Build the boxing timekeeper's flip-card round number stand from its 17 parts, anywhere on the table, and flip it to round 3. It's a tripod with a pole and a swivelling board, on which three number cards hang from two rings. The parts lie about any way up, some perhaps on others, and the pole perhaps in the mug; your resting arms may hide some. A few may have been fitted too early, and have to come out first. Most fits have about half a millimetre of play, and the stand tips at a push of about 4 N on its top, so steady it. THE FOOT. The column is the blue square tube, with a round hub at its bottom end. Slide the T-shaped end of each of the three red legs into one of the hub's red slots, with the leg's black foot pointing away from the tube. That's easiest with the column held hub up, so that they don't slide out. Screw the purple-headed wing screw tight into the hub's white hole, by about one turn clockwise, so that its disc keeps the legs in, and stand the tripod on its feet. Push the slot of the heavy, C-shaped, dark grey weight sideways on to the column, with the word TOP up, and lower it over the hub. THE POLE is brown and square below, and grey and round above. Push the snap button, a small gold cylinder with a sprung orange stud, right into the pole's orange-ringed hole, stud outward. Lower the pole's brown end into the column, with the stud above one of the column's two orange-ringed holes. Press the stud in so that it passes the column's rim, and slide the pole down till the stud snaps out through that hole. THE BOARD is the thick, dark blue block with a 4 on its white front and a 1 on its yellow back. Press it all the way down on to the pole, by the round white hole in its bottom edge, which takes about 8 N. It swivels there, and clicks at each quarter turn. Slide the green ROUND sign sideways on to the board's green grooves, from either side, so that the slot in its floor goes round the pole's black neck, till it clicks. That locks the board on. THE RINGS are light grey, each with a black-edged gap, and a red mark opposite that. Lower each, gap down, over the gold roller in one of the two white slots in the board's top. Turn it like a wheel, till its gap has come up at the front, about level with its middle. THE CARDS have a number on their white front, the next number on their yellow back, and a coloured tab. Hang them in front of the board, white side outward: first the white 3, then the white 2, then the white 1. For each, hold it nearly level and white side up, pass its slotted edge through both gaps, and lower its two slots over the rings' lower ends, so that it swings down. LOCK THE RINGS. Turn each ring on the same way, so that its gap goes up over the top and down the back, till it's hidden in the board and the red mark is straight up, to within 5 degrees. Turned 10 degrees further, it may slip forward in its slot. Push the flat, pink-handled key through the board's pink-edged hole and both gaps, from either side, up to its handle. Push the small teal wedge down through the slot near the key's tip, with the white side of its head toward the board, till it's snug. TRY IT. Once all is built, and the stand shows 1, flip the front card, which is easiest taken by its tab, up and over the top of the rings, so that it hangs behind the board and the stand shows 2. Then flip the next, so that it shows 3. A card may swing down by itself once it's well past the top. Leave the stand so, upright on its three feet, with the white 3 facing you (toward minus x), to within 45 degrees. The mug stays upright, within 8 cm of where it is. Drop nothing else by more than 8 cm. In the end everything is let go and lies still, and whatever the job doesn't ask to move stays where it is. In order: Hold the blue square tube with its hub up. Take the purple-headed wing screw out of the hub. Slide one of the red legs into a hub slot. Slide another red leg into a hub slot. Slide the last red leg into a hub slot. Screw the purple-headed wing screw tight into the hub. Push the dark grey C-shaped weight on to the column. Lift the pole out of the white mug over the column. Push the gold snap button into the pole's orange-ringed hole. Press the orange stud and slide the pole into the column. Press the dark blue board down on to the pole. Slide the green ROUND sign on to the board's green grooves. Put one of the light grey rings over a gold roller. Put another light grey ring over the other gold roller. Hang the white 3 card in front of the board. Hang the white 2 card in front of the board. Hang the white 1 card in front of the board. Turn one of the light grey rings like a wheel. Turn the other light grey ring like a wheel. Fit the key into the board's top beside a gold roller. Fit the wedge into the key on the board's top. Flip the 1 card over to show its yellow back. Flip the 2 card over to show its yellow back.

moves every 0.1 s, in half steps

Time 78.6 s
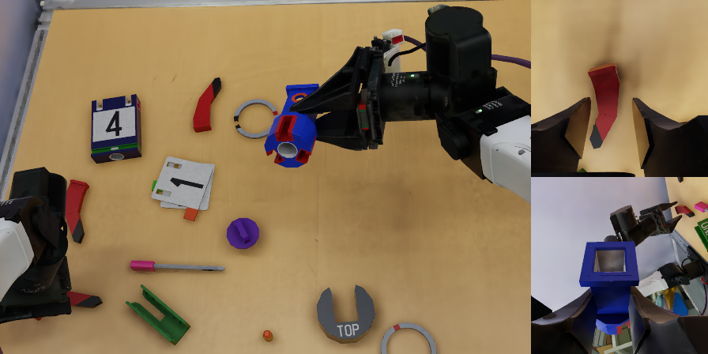C564 R492655343403519515512591460031 L398708305448585488473496596046

L500526494492504497500
L502526494494504496500
L502522496494504496500
L502516500496504496500
L502512502496504496500
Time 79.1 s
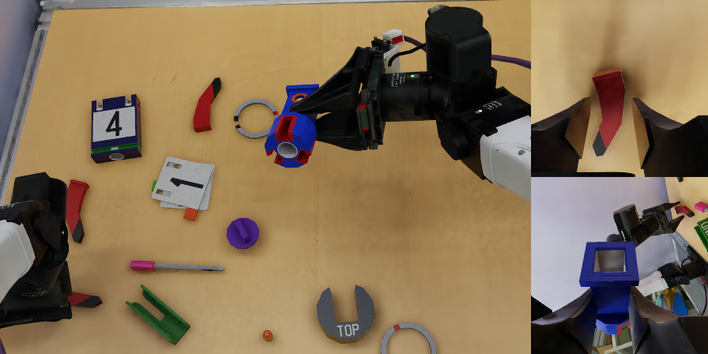C564 R492655343403519515512591460031 L398710303448585487472498596046

L502510502496504496500
L502510502496504496500
L504510504496506496500
L504510504498504496500
L504506504
L504502504
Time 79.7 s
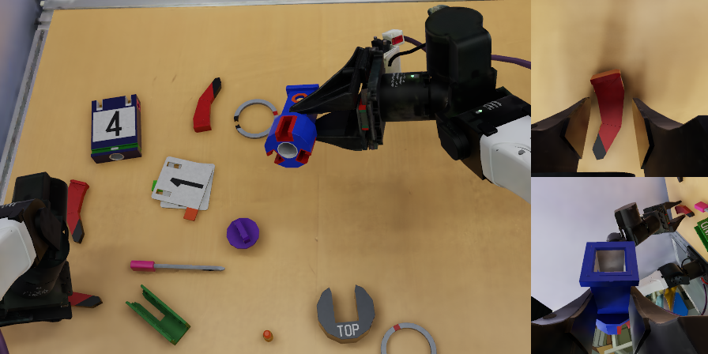C564 R492655343403519515512591460031 L398711304448585486474500597046

L504502502
L504502500
hold
hold
L500500500500500500465
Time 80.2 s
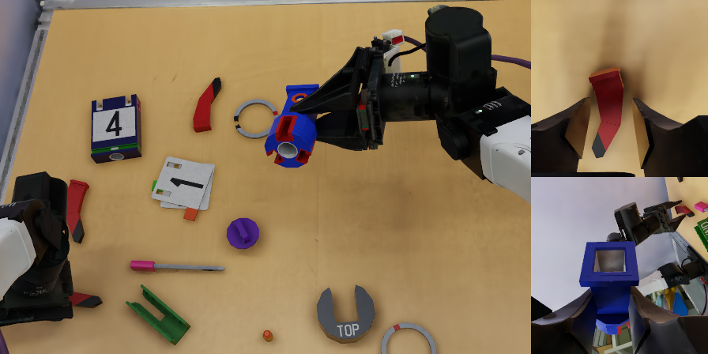C564 R492655343403519515512591460031 L398711304449585487474500597041

L500500498500500500465
L500500498500500500474
L500500500500500500488
L500500498500500500488
L500500498500500500488
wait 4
L503480486494500498490
L508460473488500495490
L527434478489502485490
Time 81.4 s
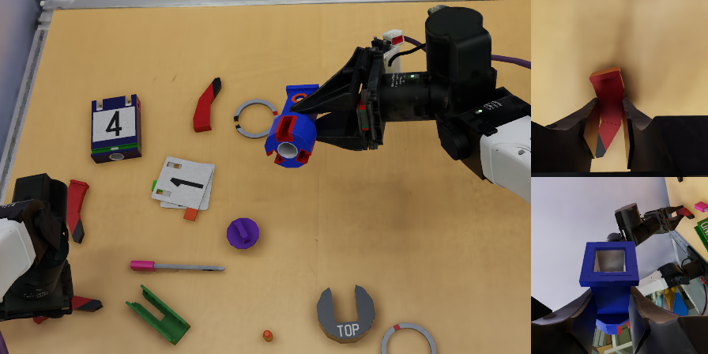C564 R493655343403519515512591460031 L399711301451586483474504597024

L542408495496502476490
L576392531509504457490
L609392547516508441490
L637402547515510427490
L653408544513514421490
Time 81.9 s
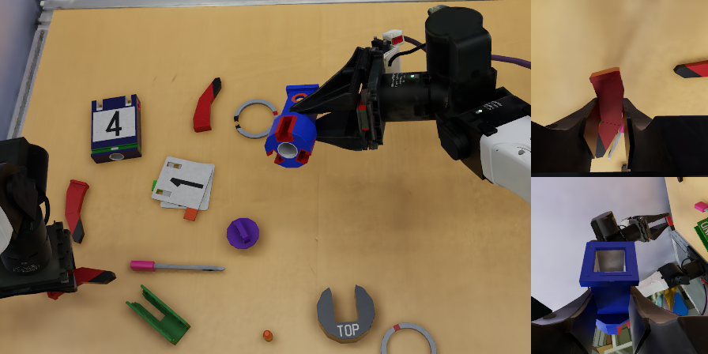C564 R493655343403519515512591460031 L412695308476597491477504597024

L661408537511514419490
L663404533508514417490
L662402527506514417490
L660400523502514418490
L658392517502514416490
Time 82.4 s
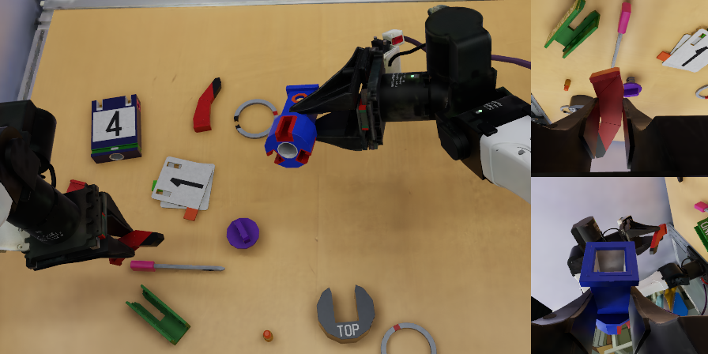C564 R493655343403519515512591460031 L437681315518598497487505599024

L655384516500514416490
L651374510498514414490
L649366506498514412490
L644356502496514410490
L640348499494514408490
